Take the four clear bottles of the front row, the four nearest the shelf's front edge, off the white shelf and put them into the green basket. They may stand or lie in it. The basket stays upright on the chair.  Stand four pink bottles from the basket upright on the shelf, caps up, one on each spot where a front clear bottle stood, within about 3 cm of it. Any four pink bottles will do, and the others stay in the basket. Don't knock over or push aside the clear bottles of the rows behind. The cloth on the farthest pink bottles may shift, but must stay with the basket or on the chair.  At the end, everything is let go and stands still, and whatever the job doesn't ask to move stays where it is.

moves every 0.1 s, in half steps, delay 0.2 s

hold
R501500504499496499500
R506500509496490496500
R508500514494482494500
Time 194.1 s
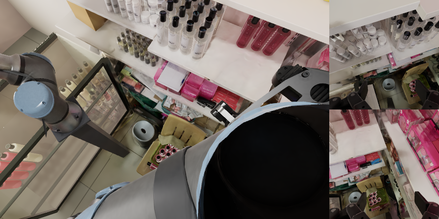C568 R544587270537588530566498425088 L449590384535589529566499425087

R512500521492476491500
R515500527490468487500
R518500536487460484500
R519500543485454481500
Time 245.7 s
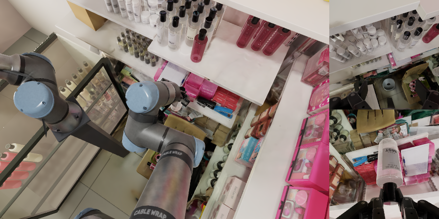C568 R521662333541580544432495573027 L449590384535589529566499425087

R544708513491546506490
R538722499493548504490
R533738482493550501490
R529768464493556498490
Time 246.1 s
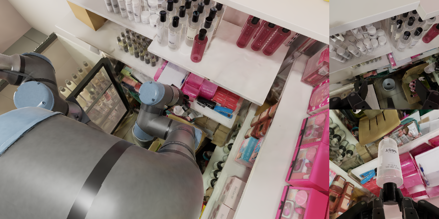C568 R528690336547583530451496587027 L449590384535589529566499425087

R522716465496544499490
R516730448496546496490
R510742427494546494490
R507692438496538496490
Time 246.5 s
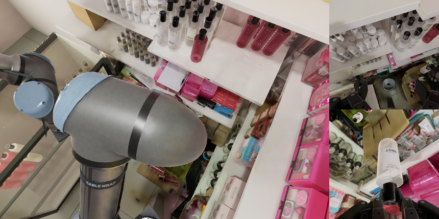C568 R532719332552584518470499595027 L449590384535589529566499425087

R501710415496540493490
R497720394496542490490
R492738368497544486490
R490688390497536489490
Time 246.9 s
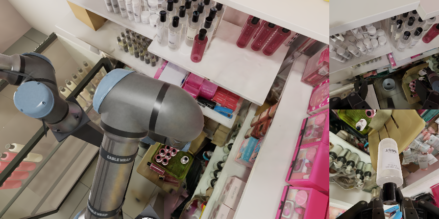C568 R533744324556583507487501599027 L449590384535589529566499425087

R486688374499536487490
R481680363499534484490
R478682346499534484490
R476678334500534483490
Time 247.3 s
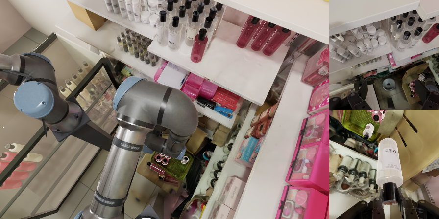C568 R532769309560580496503502600027 L449590384535589529566499425087

R474662333500532483490
R474640344500528483490
R477616361500524486490
R480590385500518489490
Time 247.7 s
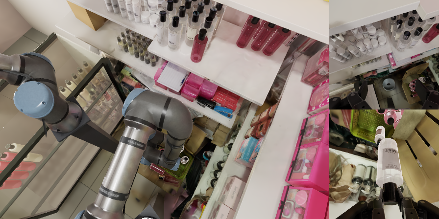C568 R529790290564576488517501598027 L449590384535589529566499425087

R484562415500512492490
R488540445500508494490
R493522467
R495512483
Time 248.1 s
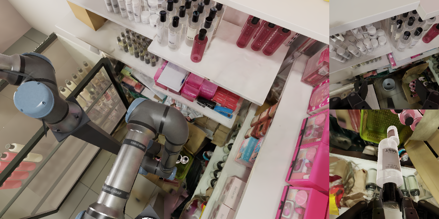C568 R527800277566573483525500597027 L449590384535589529566499425087

R497506491
R499504496
hold
hold
